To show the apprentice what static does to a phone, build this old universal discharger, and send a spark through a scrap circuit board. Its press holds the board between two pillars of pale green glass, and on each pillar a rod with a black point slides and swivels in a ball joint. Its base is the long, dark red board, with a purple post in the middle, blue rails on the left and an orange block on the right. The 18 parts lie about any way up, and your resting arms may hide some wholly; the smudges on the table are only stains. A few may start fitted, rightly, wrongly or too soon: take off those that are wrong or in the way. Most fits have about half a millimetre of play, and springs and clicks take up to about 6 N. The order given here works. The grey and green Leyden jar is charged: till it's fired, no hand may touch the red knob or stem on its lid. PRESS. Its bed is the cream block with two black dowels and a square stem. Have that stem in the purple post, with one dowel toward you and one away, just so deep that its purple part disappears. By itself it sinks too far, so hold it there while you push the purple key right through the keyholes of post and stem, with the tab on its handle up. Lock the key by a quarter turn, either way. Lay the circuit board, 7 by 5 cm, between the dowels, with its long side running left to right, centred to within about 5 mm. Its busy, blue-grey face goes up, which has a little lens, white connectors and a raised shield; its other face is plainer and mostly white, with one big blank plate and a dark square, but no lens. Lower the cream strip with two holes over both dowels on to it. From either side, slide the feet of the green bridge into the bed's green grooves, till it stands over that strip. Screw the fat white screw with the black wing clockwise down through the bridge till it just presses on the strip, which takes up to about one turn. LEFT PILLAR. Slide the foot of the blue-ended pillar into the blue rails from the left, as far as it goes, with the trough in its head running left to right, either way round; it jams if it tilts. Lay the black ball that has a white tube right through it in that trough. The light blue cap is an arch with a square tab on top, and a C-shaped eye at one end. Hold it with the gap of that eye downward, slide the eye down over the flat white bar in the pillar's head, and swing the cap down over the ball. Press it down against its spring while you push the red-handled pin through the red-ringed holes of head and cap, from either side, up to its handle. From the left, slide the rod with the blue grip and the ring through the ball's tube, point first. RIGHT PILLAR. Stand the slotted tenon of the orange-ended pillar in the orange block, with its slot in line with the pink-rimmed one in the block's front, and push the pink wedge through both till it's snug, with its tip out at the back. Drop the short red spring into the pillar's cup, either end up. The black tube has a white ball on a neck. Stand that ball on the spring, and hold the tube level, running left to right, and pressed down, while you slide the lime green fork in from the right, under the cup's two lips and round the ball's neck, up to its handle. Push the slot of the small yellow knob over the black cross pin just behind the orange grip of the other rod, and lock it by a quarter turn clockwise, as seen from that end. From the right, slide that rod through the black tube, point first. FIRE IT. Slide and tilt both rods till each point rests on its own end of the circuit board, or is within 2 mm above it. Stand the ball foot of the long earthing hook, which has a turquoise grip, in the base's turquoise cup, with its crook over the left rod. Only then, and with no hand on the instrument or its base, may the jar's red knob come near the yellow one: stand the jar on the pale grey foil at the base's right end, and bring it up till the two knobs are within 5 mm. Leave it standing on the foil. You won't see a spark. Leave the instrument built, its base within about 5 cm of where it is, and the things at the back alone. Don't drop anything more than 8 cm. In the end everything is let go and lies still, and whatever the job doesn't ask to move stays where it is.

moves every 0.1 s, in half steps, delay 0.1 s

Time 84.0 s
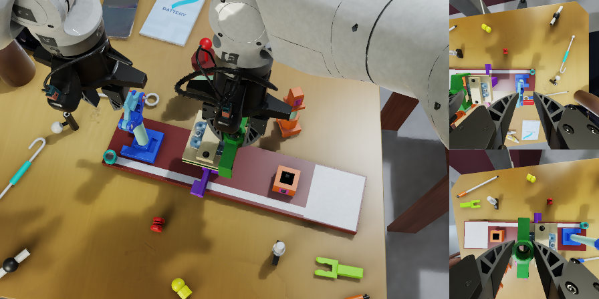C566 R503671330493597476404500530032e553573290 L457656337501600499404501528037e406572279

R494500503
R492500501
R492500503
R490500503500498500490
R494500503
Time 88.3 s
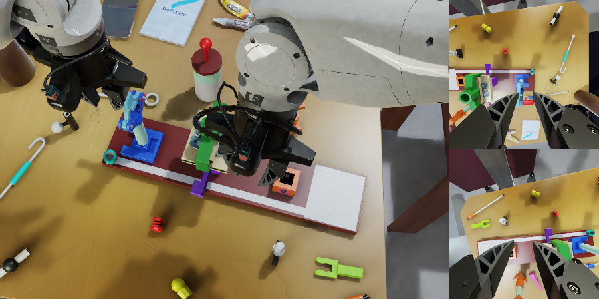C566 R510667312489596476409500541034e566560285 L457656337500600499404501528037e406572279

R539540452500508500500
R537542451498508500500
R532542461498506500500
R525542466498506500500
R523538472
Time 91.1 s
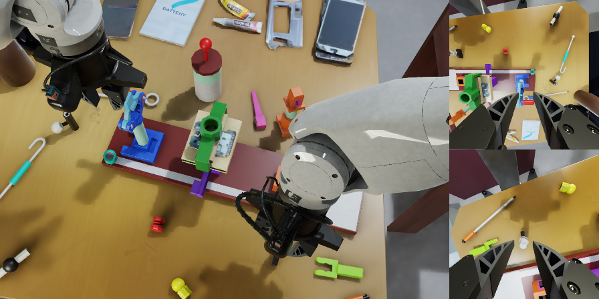C566 R523694294488596477414501552034e573568287 L457656337500600499404501528037e406572279

R498510498
R498512498
R500512498
R498512496
R498510498
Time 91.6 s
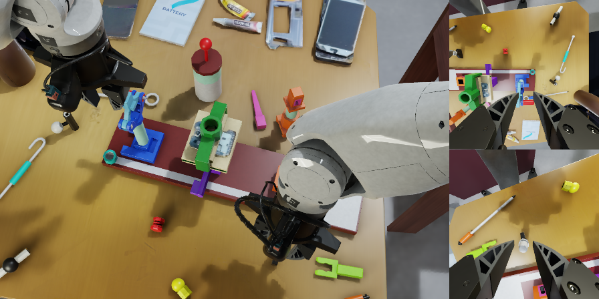C566 R522696293488596477414501552034e573570288 L457656337500600499404501528037e406572279

R498506498500500500466
R500502500500500500466
R500502500500500500480
R500502500500500500486
R500500500500500500486
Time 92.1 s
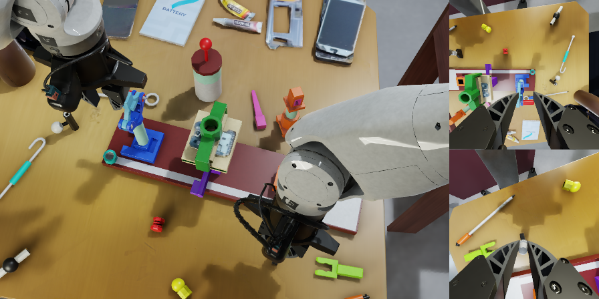C566 R522697293487596477414501552015e573570288 L457656337500600499404501528037e405572279

R500500500500500500486
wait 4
R500490500 L509502495499500492500
R500478500 L515504489499500486500
R500466500505500509490 L522508480500498476500
R496462502508498517490 L531510473499498466500e457534462
R498468502514498525490 L533514469500500462500
R498478504517500530490 L531514469500500462500
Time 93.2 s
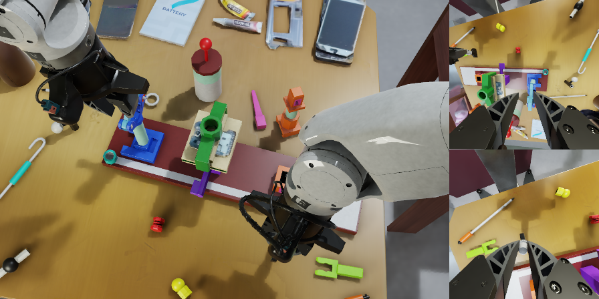C566 R521691293480596482414492550015e578566285 L463657333521598500406520528037e400576274

R500480498517500532490 L533514467500498462500
R500480500517500532490 L533516467499498464500
R500480500517500532490 L534516465497500464489
R500480502517500532490 L531516467498500462489
R500480500517500534490 L531516469500498462494
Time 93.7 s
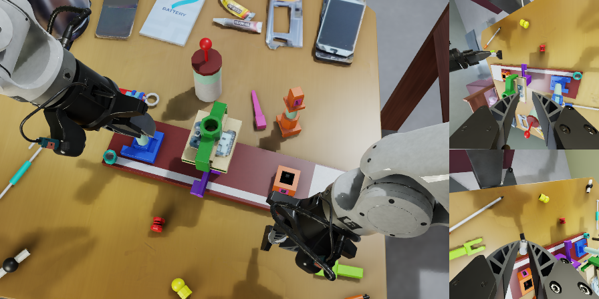C566 R521686295453588497420459545015e594566277 L473660326553585500419551529030e392586264

R500482502517502534490 L531516467497498464500
R500484500517502532490 L532516465497500464500
R500482500517500532490 L531516467499500464500
R500482502517500532490 L532518465497498464500
R500482504517502532490 L532520463497500466500
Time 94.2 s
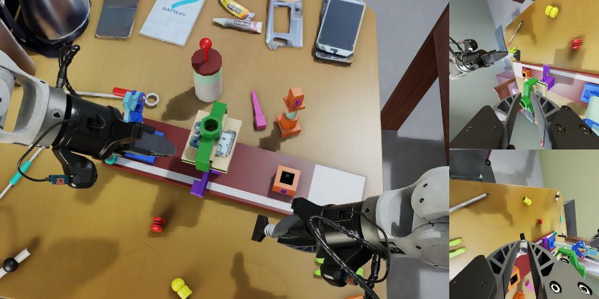C566 R520681296429570510436430534015e608572269 L482661320579561501441575530027e389592257

R501484506517502532490 L530520463497500466500
R501484506519500532490 L529520467497500464500
R503484506519500532490 L532522465497500464500
R504484504517500532490 L532522465497500466500
R501484506517500532490 L532522463495500465500
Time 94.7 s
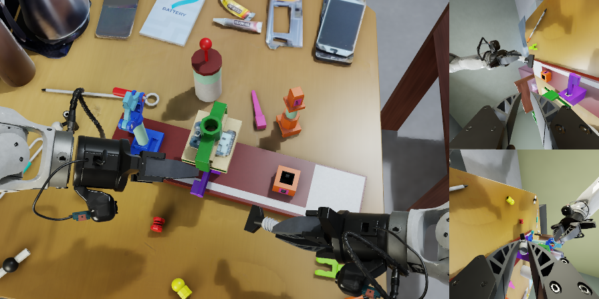C566 R519676296412543518460410519015e616582263 L491663312595531502470590531027e390596259

R499484508517500530490 L532520465497502468500
R501492506510502519490 L521518474496502482500
R501492506509502515490 L518514480496500483500
R499488506512500517490 L517508486500500480500
R499490506510500517490 L518514480498502482500
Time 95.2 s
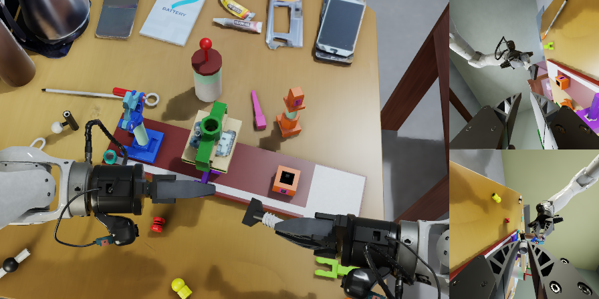C566 R519673297405521522481402508015e617591263 L497666307600508501492595531027e394602266

R499494506507500513490 L514512483497500486500
R498496504505500507490 L507508489499500492500e506520501
R498492504507500509490 L507506493499500494500
R498488504509498515490 L507504495499498492500
R498490504510498517490 L509504493499500492500
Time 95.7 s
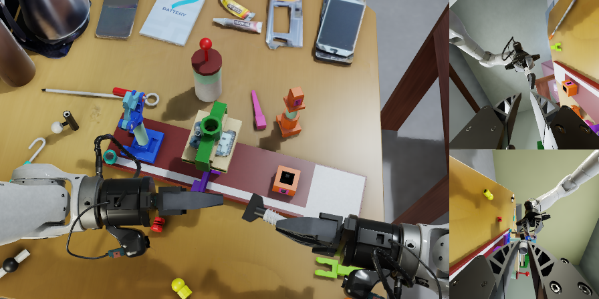C566 R519671297403508523492400501015e616596264 L500667304600498500502595530027e397607269

R498492504511500515490 L509504493499500492500
R498492504509500515490 L506502497
R498490504509500515490
R498494504507500509490
R498498504
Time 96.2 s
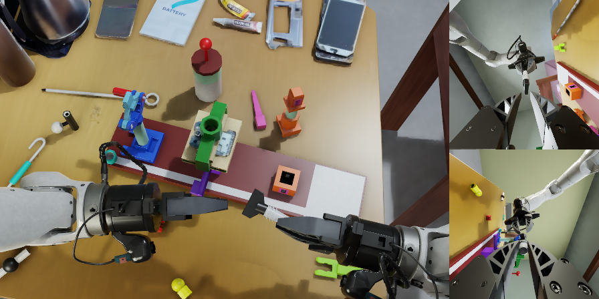C566 R519669298403494523505400494015e614602265 L501668302600494500506595529027e398610270

R498496504
R498496502
R498496502
R498496502
hold
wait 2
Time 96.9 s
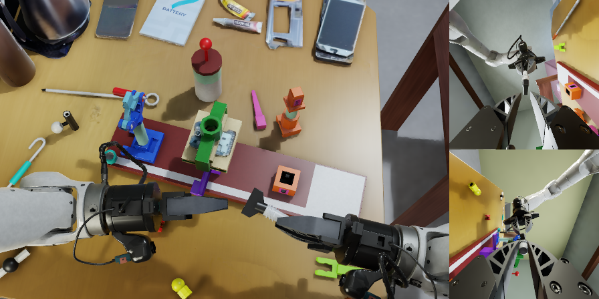C566 R519668298403493523506400493015e614603266 L501668303600493501506595530027e398610270

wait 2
L516500502
L530500503500502500500
L534498499
L530498499500504498500
L524498498
L514500499
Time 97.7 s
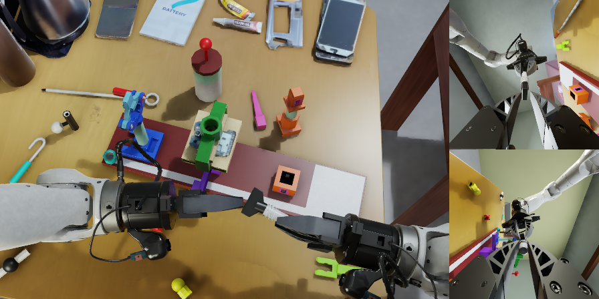C566 R519668298403493523506400493015e614603266 L507667303600493499507595530027e401611273

L510500501
L512500499
L516500500
L516498498
L514498497
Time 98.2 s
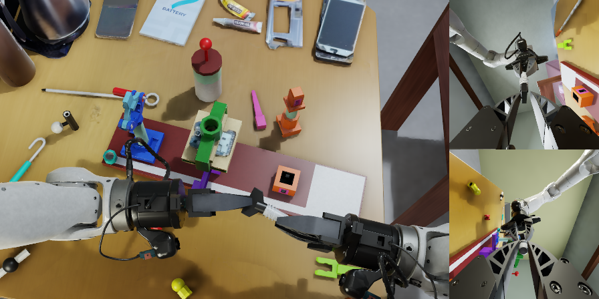C566 R519668298403493523506400493015e614603266 L510668303600493499507595530027e402612274

L508498497500500500474
L504498498500500500474
L502500498500500500487
L500500498500500500492
L500500498500500500492
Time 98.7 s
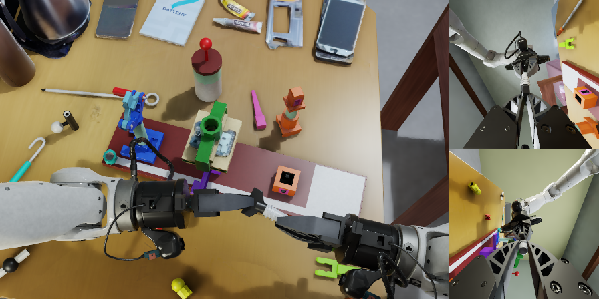C566 R519669298403493523505400493015e614603266 L512667303600492499508595530010e403613275

L500500498500500500492
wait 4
R500500500500500500514
R500500500500500500512
R500500500500500500509
hold
hold
hold
R522504496
R543504490
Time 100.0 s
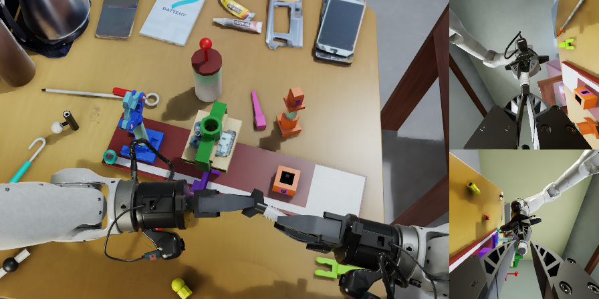C566 R519668298403492522506400492025e614603265 L512667303600492499507595530010e402612274

R559508490 L494500501506504505492
R559508490 L490500501511508507492
R537508494 L479494510521512512492
R514506497 L473492513529516517492
L469484525532518519492
